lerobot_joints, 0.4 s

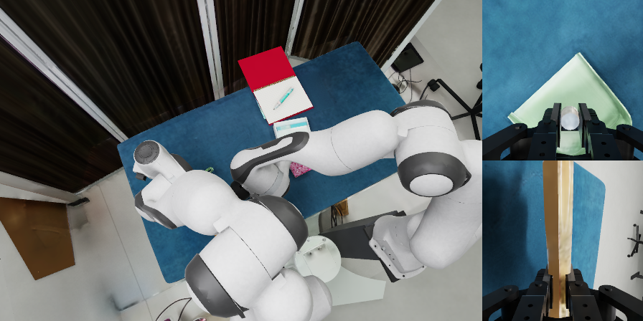R joints 15 34 40 -121 88 158 84, 327 300 95, -17 77 -61, -13 60 79, 9. L joints -1 16 19 -135 -9 149 -73, 489 411 82, 0 0 -100, 79 -61 0, 15. Camera 169 281 1135, 27 -11 -96, -40 -92 0
{"right_j1.pos": 15.0, "right_j2.pos": 33.5, "right_j3.pos": 39.8, "right_j4.pos": -121.2, "right_j5.pos": 88.4, "right_j6.pos": 158.0, "right_j7.pos": 84.4, "right_grip.pos": 11, "left_j1.pos": -1.4, "left_j2.pos": 15.6, "left_j3.pos": 18.9, "left_j4.pos": -134.5, "left_j5.pos": -9.4, "left_j6.pos": 149.1, "left_j7.pos": -72.8, "left_grip.pos": 17}

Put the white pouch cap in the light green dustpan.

{"right_j1.pos": 15.2, "right_j2.pos": 34.8, "right_j3.pos": 39.5, "right_j4.pos": -120.9, "right_j5.pos": 89.1, "right_j6.pos": 158.3, "right_j7.pos": 82.7, "right_grip.pos": 0, "left_j1.pos": 0.8, "left_j2.pos": 16.8, "left_j3.pos": 16.8, "left_j4.pos": -133.9, "left_j5.pos": -9.5, "left_j6.pos": 149.3, "left_j7.pos": -57.3, "left_grip.pos": 0}
